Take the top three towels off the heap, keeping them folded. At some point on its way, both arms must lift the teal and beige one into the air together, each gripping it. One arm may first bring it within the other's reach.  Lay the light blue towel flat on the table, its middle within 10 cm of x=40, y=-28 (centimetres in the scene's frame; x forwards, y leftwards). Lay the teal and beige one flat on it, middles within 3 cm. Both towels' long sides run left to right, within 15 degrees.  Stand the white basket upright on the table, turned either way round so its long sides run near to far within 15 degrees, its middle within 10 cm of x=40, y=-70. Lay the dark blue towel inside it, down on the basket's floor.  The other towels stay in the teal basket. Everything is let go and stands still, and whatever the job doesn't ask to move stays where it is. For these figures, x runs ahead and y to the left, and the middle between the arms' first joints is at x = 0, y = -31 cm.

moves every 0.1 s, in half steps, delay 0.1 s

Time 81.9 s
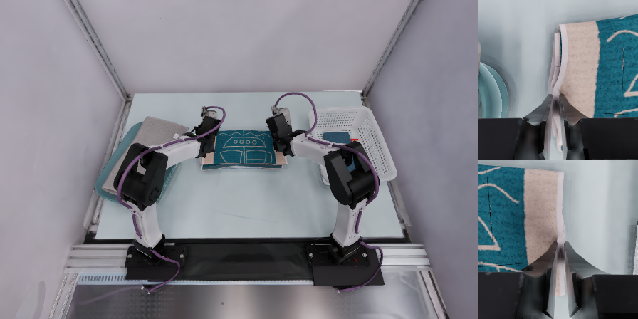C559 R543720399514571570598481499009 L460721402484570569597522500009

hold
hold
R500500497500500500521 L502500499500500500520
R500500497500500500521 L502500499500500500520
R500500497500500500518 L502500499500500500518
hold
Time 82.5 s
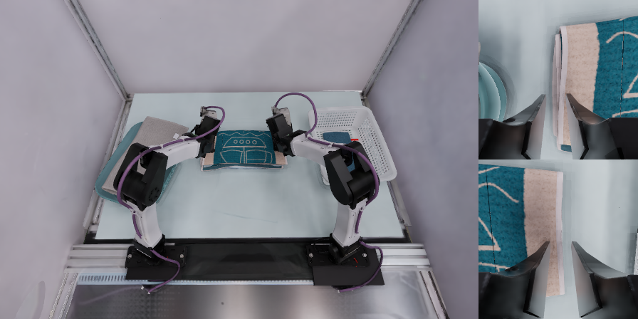C559 R543721399514571570598481499028 L461721402484570569598521501027

hold
hold
hold
R500480500 L500484497
R500462500 L499466498
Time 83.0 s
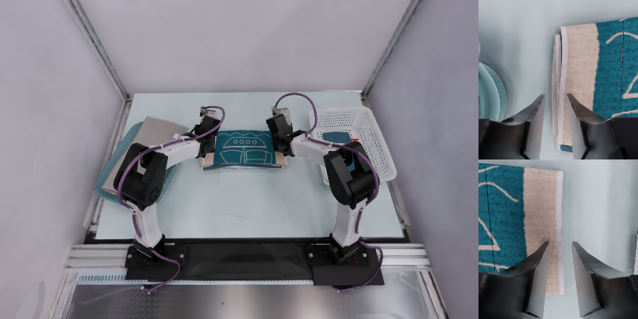C559 R543721399514571569598481499028 L461721402484570569598521501028

R499426496498500501500 L499430496
R500390493500500503500 L501390494499502498500
R497352480501500514540 L503352480500502487540
R499334460501500522540 L502330463503502478540
R506352442497502525530 L497346444499500473530
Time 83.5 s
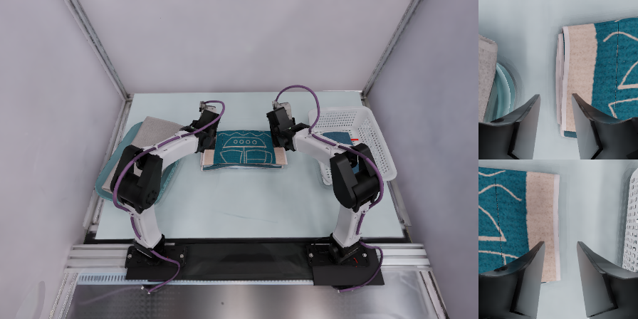C559 R542707397511572569599485500067 L461708400487572568598518500066

R509380433492502526500 L494374436494500472505
R508416438487502523500 L493410442489500476500
R506438442486500518500 L494430446489500479500
R503450458488500514500 L495446458492500483500
R502454466494500512500 L498448468496498485500
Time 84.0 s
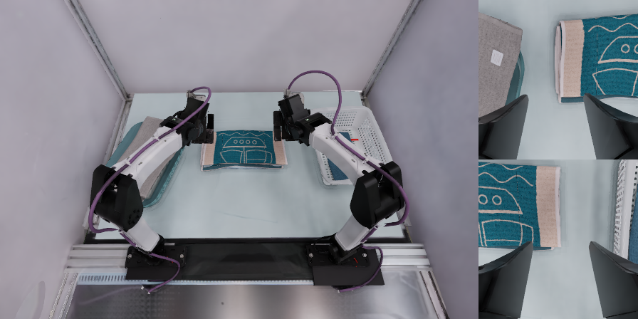C559 R544692389503575566600497499070 L460693391497576565600505499070

R501460479497500510500 L501452482500498490500
R500464487500500507500 L500456490504498492500
R501466494504500505500 L499460496505498494500
R500466497504500505500 L498462497505500494500
R500464497505502504500 L499462498506500495500
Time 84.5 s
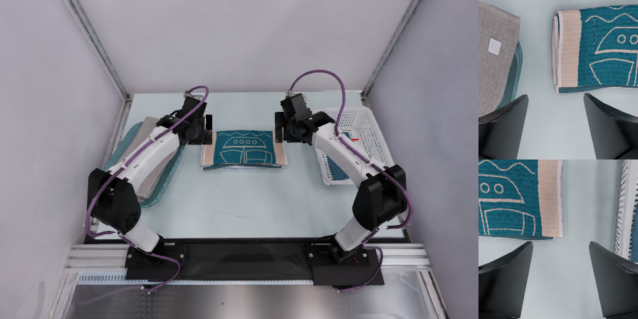C559 R544691386501577563600499500070 L460692389498578563600503499070

R500464497505500504500 L497462500506498495500
R502466499505502504500 L498462501506498495500
R502476499 L498472501505498496500
R502490499 L498488501
L499504498
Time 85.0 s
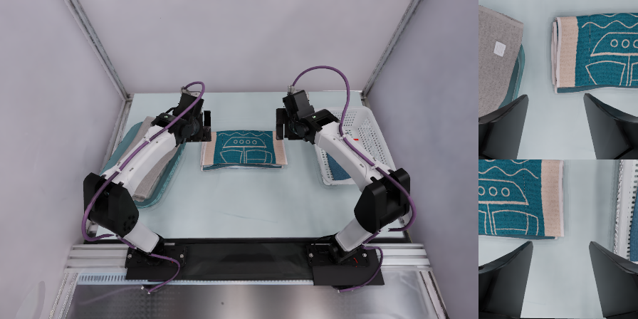C559 R543686386500575566600501499070 L460686389500576565600500500070

R502508499 L500508500
R501506502 L501508502
R500506503 L501506502
R500506503 L501506502
R498506501 L501506502
R498506501 L501506502
R498506501 L501506502
R498506501 L501506502
R500506503 L501506502
R500504503 L501506502
R500504503 L501504502
R500506503
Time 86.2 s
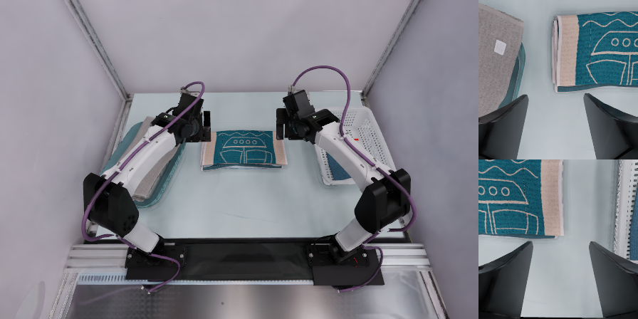C559 R544686386500576565600501499070 L460687389500576564600500500070

R500504503
hold
hold
hold
hold
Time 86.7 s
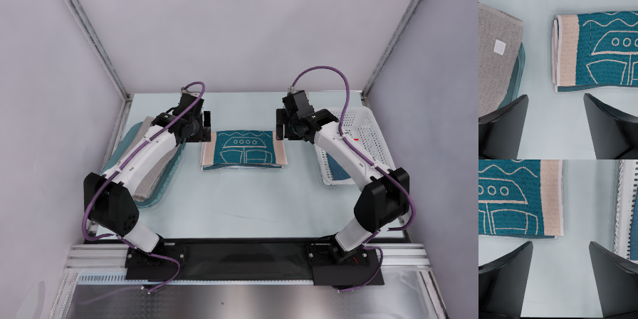C559 R544687386500576565600501499070 L460687389499577564600501500070

hold
hold
hold
hold
hold
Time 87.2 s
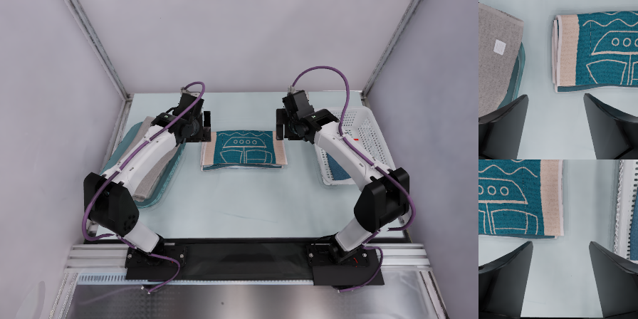C559 R544687386500576565600501499070 L460687389499577564600501500070

hold
hold
hold
hold
hold
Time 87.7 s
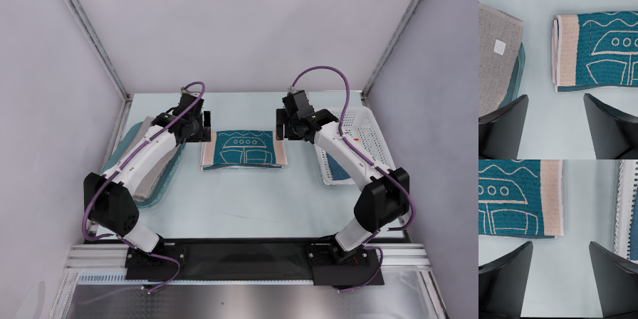C559 R544687386500576565600501499070 L460687389499577564600501500070

done
